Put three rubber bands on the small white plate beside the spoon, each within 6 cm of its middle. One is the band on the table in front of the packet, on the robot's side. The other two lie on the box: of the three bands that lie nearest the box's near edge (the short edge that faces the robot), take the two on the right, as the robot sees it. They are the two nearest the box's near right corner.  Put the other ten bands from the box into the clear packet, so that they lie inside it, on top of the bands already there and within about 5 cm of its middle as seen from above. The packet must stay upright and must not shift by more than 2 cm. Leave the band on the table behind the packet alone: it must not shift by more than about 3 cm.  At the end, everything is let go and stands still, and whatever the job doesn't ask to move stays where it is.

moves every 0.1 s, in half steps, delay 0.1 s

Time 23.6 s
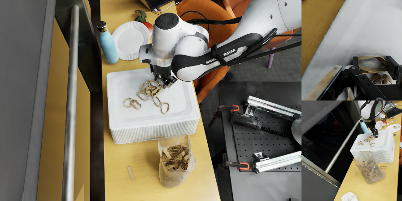C563 R507713379500600501567501425050e612593353

R516436550497498497490
R521450573497496495490
R517470562495494495490
R516482568495494497490
R513488569495492497490
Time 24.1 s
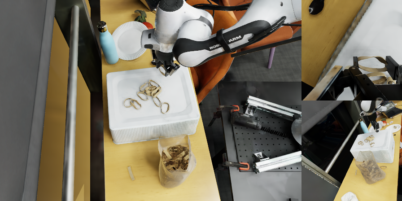C563 R510705389500600503565502424050e615591354

R510492573493492496490
R508494581493492496490
R505496586493492496490
R502498583492492498490
R500498582492492498490
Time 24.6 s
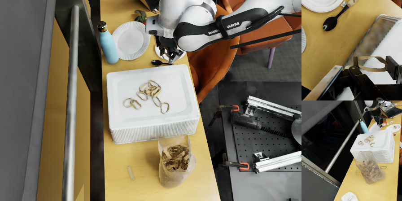C563 R514703405500600504566503425050e616592358

R499498584490492498490
R498498580490492498490
R500498582490492498490
R499500584490492499490
R498500580490492499490
